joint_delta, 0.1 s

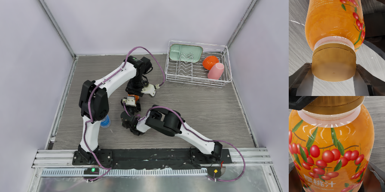R joints 68 149 80 70 76 -3, 345 99 22, 99 -15 0, -15 -99 1, 57. L joints -36 122 108 -76 -2 76, 352 100 109, 2 2 -100, -93 38 -1, 39. Camera -115 16 852, 50 2 -87, -1 -100 -2

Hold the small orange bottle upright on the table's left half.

R500496500488494505486 L500497502496508491496
